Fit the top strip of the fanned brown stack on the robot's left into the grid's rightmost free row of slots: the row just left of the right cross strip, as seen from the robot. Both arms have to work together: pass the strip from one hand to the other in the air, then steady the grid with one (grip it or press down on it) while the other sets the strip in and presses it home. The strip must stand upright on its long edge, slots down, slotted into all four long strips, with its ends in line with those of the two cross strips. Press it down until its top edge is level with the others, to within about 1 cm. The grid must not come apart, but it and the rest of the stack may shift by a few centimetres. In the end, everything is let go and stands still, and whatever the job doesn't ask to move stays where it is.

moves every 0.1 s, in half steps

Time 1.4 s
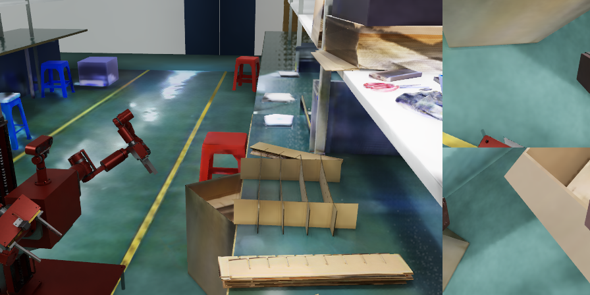C520 R362702572578562491456543421094e288696531 L415730791555583493537468413094e381706848 E500508

R500486500e500486500 L500486500e500486500 B500500502
R500472498e500470500 L500474500e502472498
R500468500e500462498 L500470500e504466499
R502464500e502458498 L502466502e504462499
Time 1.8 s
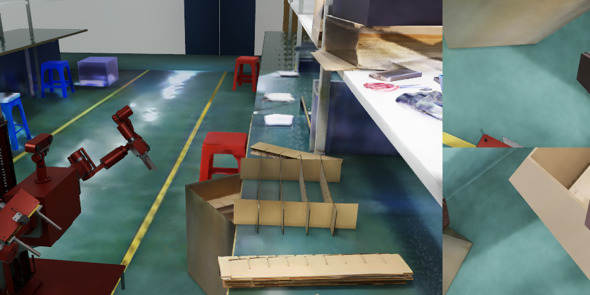C520 R363696573578562491457544421094e288691531 L415724791556583493537468413094e380701848 E500508

R502466498e501460496 L502468502e504464501
R502464498e501456496 L500466500e504460499
R500464498e500460498 L500466500e504462499
R500464498e500460498 L502466502e504464499
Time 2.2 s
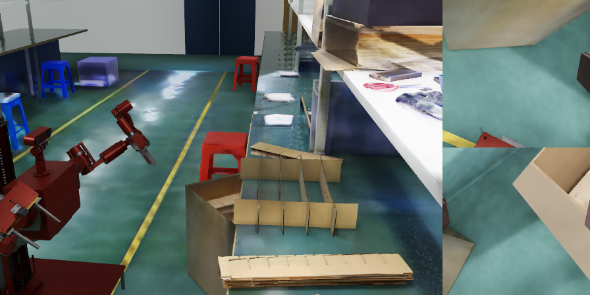C520 R363689572578562491457544421094e288684531 L415717791556583493537468413094e380694848 E500508

R502468500e501460496 L502468502e504464499
R502464500e502458498 L500468500e504462499
R500464498e500460498 L500466500e504462499
R500466498e499460496 L500468500e504464499
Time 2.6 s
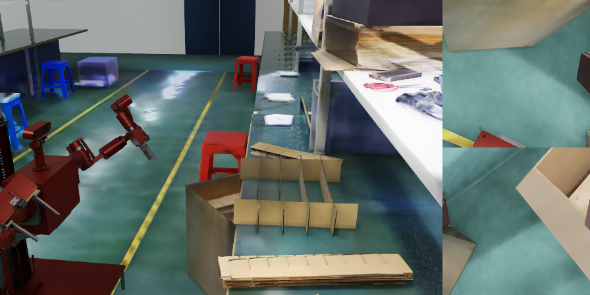C520 R363682573578562491457544421094e289677531 L415710791556583493536468413094e380687848 E500508

R502464500e501456496 L502466502e504462499
R502464500e502458498 L502466502e504462499
R500466498e501460496 L500468500e506464499
R500464498e501458496 L500466500e506460499
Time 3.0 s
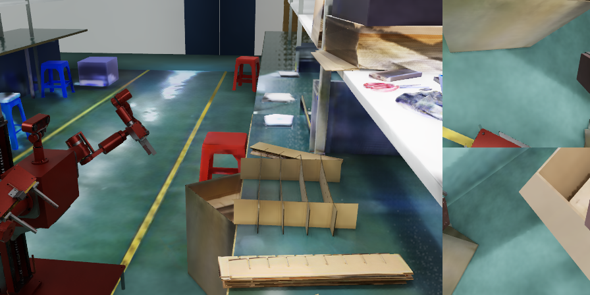C520 R363675573578562492457544421094e289670531 L415703791556583493536468413094e380680848 E500508

R502464500e500458498 L502466502e504462499
R502466500e499458496 L502468502e504464501
R500464498e501456496 L500468500e504460501
R500464498e501458496 L500466500e504460499
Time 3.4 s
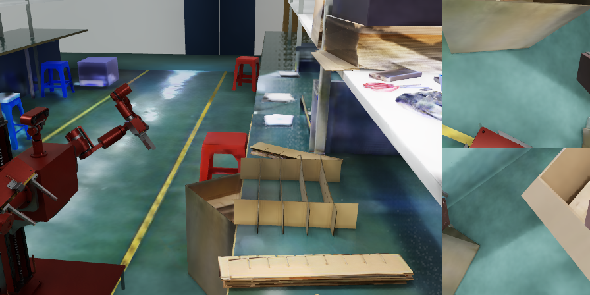C520 R362668573578562491457544421094e289663531 L415696791556583493536468413094e380673848 E500508

R502464498e500460498 L500466502e504462497
R502466498e499460496 L502468500e506464499
R500464498e501458496 L502466500e504462499
R500464500e502460498 L500466502e504462499
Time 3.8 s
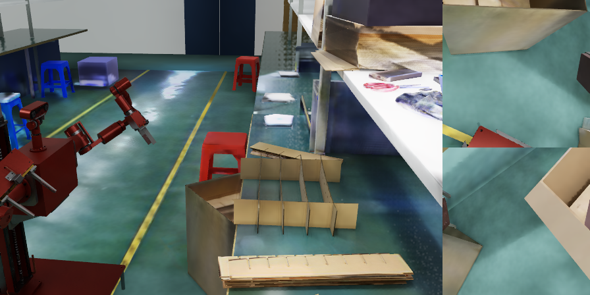C520 R363661572578562492456544421094e289657531 L415689791556583493537468413094e380666848 E500508

R502468500e501458496 L500468502e504464499
R502464498e499458496 L500466500e506460499
R500464498e500460498 L502468500e504462499
R500468500e501460496 L502468500e504464501
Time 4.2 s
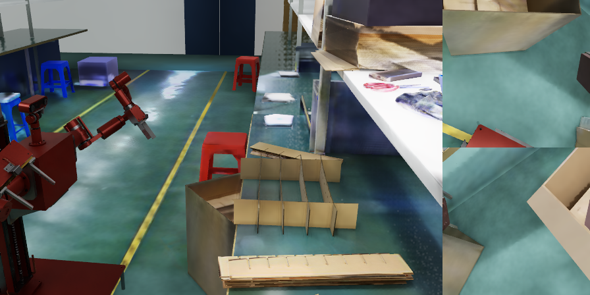C520 R362654573578562491457544421094e289650531 L415682791556583493536468413094e380659848 E500508

R502464500e501456496 L500466502e506460499
R502464498e499458496 L500466502e504462499
R500466498e499458494 L502468500e506462501
R500464498e501456496 L502466500e506460499
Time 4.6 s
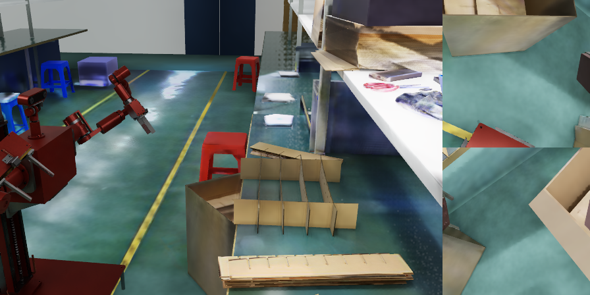C520 R362647572578562491457543421094e289642531 L415675791556583493536468412094e380652848 E500508

R502464498e501458496 L500466502e504462499
R502464500e502458498 L500466502e504462499
R500466500e501458496 L502468500e506464499
R500464498e499458496 L502466500e504460499
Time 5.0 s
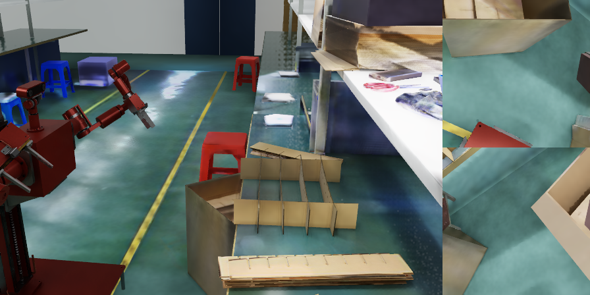C520 R363640573578562491457544421094e289635531 L415668791556583493536468413094e380645848 E500508

R502464498e500460498 L500468500e504462499
R502466500e501458496 L500470500e506464501
R500464498e501456496 L502466502e506460501
R500464498e499460496 L502464502e504462499
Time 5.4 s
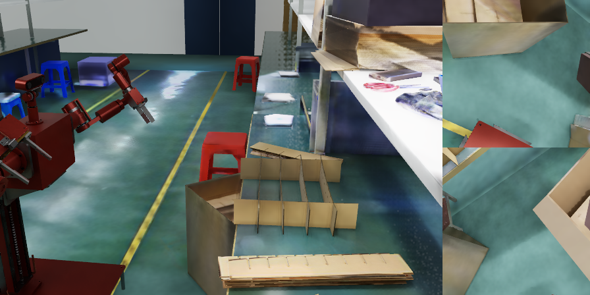C520 R362633572578562491457544421094e289628531 L415661791556583493536468413094e380638848 E500508

R502464498e500460498 L500466500e504462499
R502468498e501460496 L500470500e504464499
R500464500e501458496 L500466502e504462499
R500464500e500458498 L502466502e504462499
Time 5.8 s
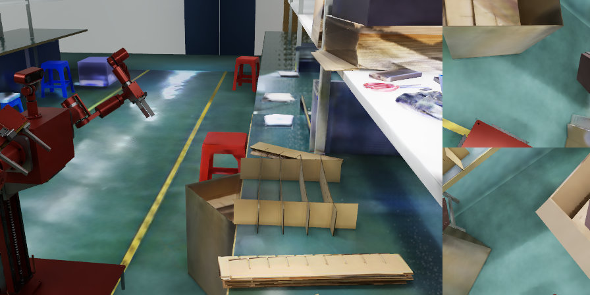C520 R363626573578562491457544421094e289621531 L415654791556583493537468413094e380631848 E500508

R502466498e499460496 L502468500e504464499
R502464498e501456496 L500466500e506460499
R500464500e502458498 L500466500e504462499
R500464500e500460500 L502466502e502464500
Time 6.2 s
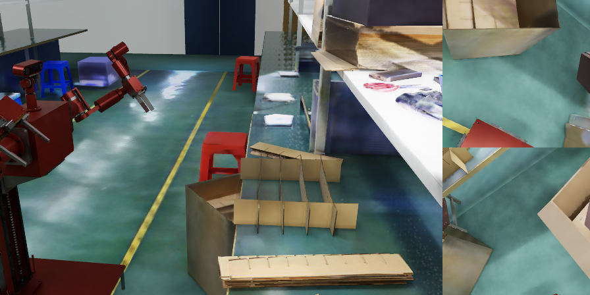C520 R363619573578562491457544421094e289615531 L415647791556583493537468413094e380624848 E500508

R502468498e499464496 L502472502e504468499
R502480498e501476496 L500484500e504478499
R500496500e501488496 Le506492499
Re499490494 Le506496501
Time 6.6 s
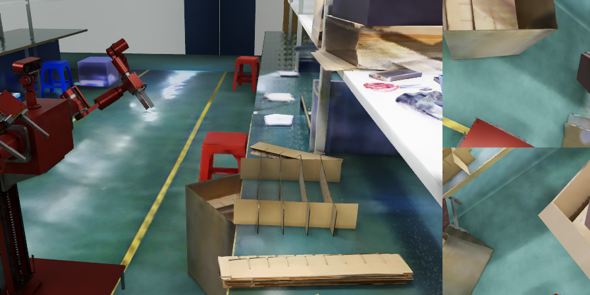C520 R363616573578562492457544421094e289612532 L415644791556583493536468413094e380621848 E500508

Re501490494 Le506496501
Re501490494 Le506496501
hold
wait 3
E500638
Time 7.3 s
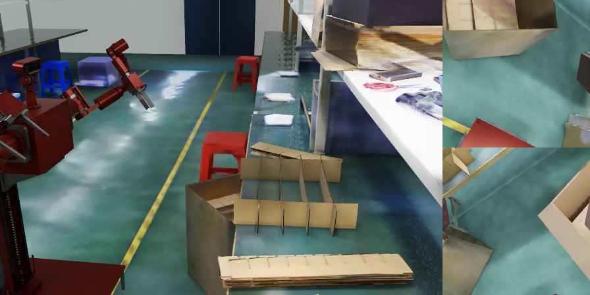C520 R363616573578562491457544421094e289612532 L415644791556583493536468413094e380621848 E500511

E500638
E500591
E500524
hold
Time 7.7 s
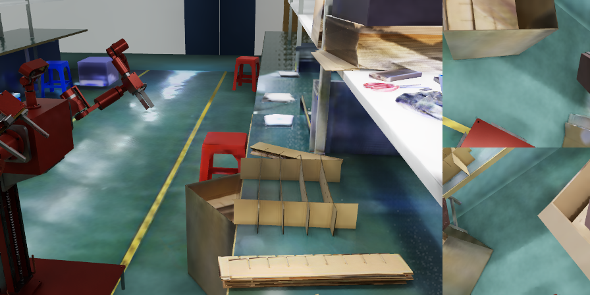C520 R363616573578562491457544421094e289612531 L415644791556583493536468413094e380621848 E500535

hold
B505499501
B510498502
B515497503
B518497504
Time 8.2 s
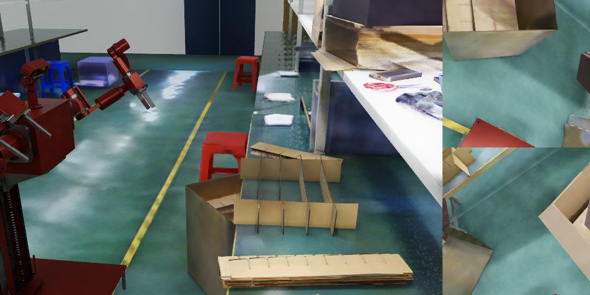C520 R365616572578562492457544421094e291612531 L417644791556583493537468413094e382621848 E500535

B518496504
B518496504
B518496504
B518496504
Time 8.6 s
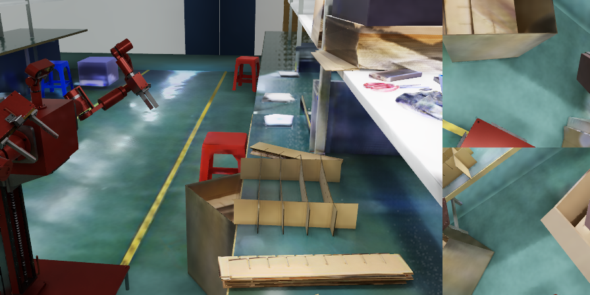C520 R371616571578562492457544421094e298612529 L421644790556583494538468413094e385621847 E500535

B518496504
B518496504
B517497503
B517497503
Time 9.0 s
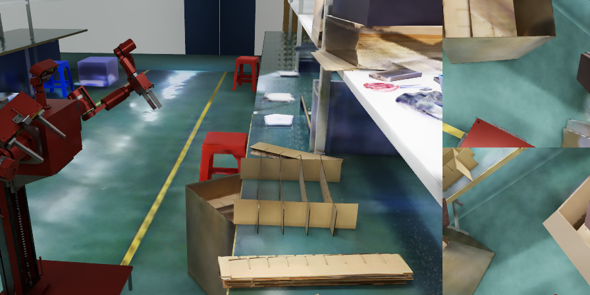C520 R377616570578562493458544420094e304612528 L424644790556583494538468413094e389621846 E500535

B517497504
B518496504
B518496504
B518496504
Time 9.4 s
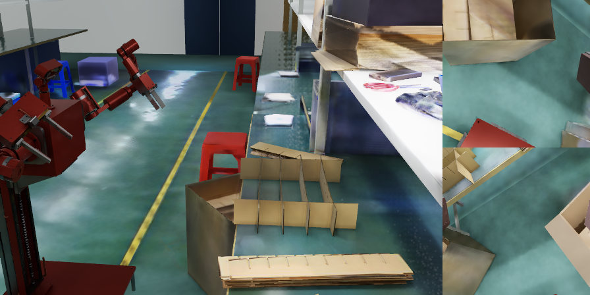C520 R382616570578562493459544420094e309612527 L428644790556583495539468414094e392621845 E500535

B518496503
B518496504
B518496504
B518496504
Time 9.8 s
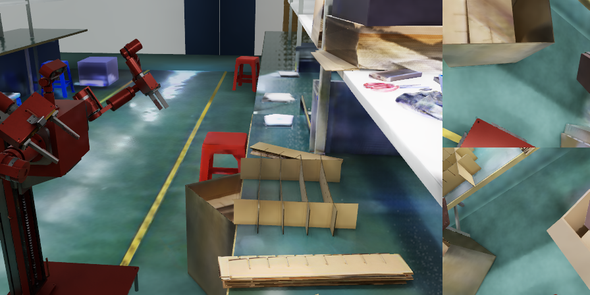C520 R388616569578562494459544420094e315612525 L432644789556583495540468414094e396621845 E500535

B518496504
B518496504
B518496503
B518496503
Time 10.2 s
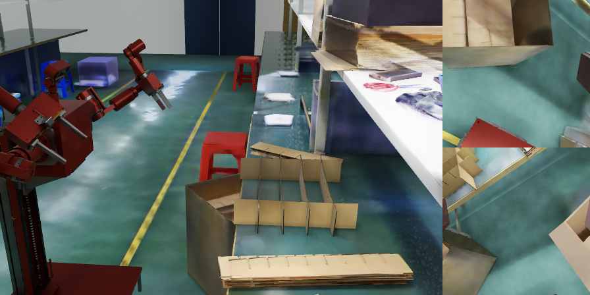C520 R394616568578562495460544419094e322612524 L436644789556583495540468414094e399621844 E500535

B517496504
B517496504
B517496504
B518497504
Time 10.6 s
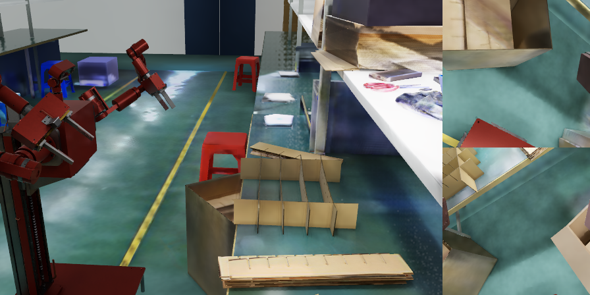C520 R399616567578562495461544419094e327612522 L440644788556583496541468415094e403621843 E500535

B518497504
B518497504
B518496503
B518496503
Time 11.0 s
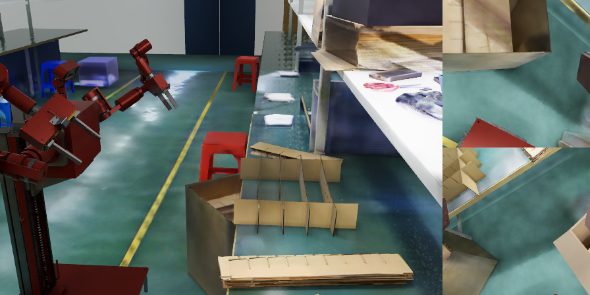C520 R405616567578562496461544419094e333612521 L444644788556583496542468415094e406621843 E500535

B518496504
B518496504
B518496504
B518496504
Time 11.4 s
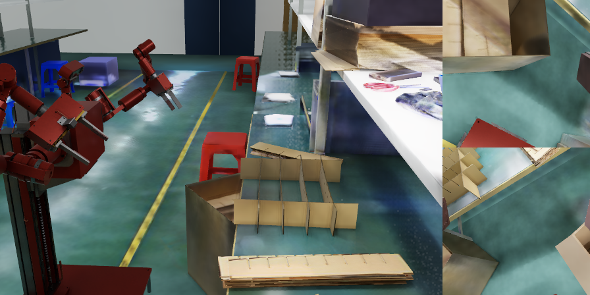C520 R410616566578562496462544419094e339612520 L448644788556583497542468415094e410621842 E500535

B518496504
B518496504
B517496503
B517496503
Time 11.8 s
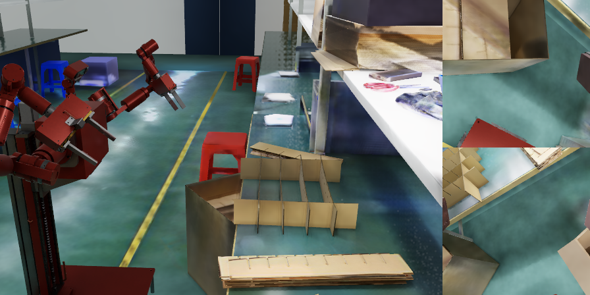C520 R416616565578562497462544418094e346612519 L452644787556583497543468416094e413621841 E500535

B517496504
B518496504
B518496504
B518496504
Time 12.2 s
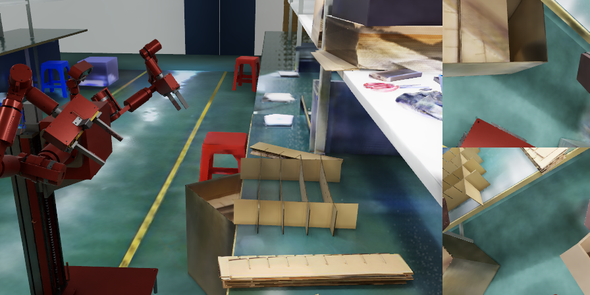C520 R422616565578562498463544418094e351612518 L456644787556583498544468416094e417621841 E500535

B518497504
B518497503
B518496504
B518496504
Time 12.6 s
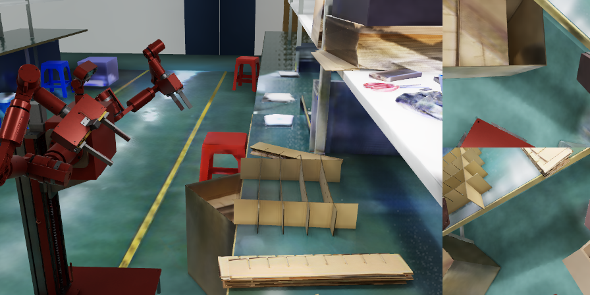C520 R427616564578562498464544418094e358612517 L460644787556583498544468416094e420621840 E500535

B518496504
B518496504
B518496504
B518496503
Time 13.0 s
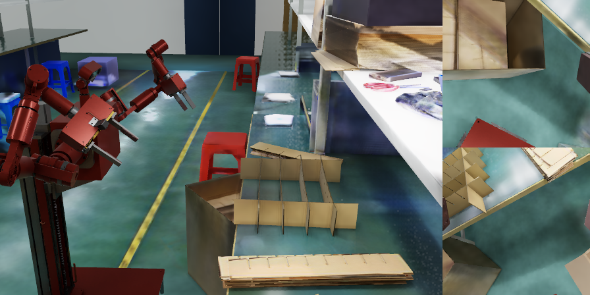C520 R433616564579562499464544417094e364612516 L464644786556583498545468417094e424621840 E500535

B517496503
B517496504
B517496504
B518496504
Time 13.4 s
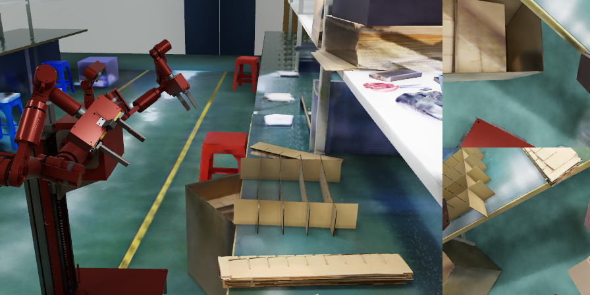C520 R439616563579562500465544417094e370612515 L468644786556583499546468417094e427621839 E500535

B518496504
B518496504
B518496504
B518497503
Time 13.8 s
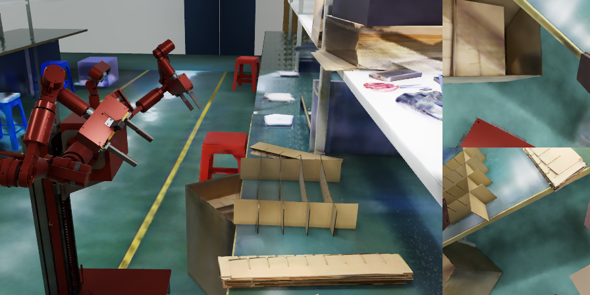C520 R445616563579562500466544417094e376612514 L472644786556583499546468417094e431621839 E500535

B518497503
B518497504
B518496504
B517496504
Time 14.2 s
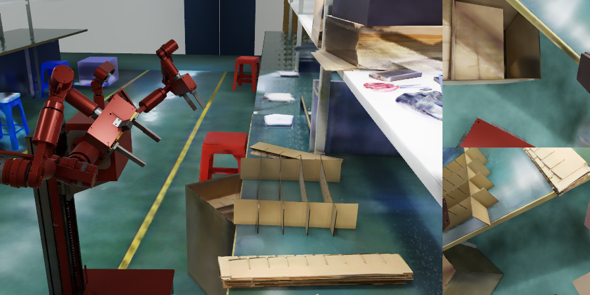C520 R450616563579562501466544417094e382612513 L476644786556583500547468418094e434621838 E500535

B517496504
B517496504
B518496504
B518496504
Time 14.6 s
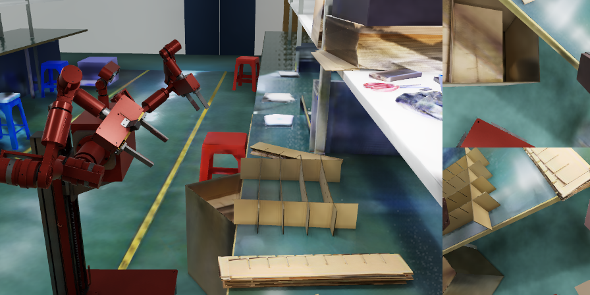C520 R456616562578562501467544416094e388612512 L479644786556583500548468418094e438621838 E500535

B518496504
B518496503
B518496503
B518496504
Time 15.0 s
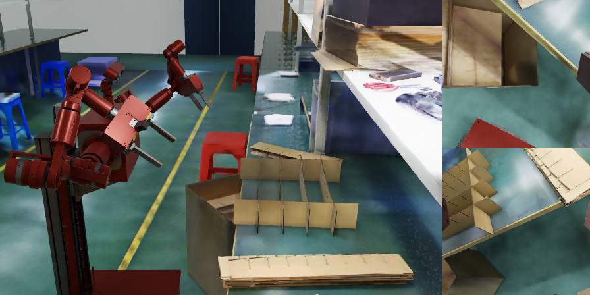C520 R461616562578562502468544416094e394612511 L483644786556583501548468418094e441621837 E500535

B518496504
B518496504
B517496504
B517496503
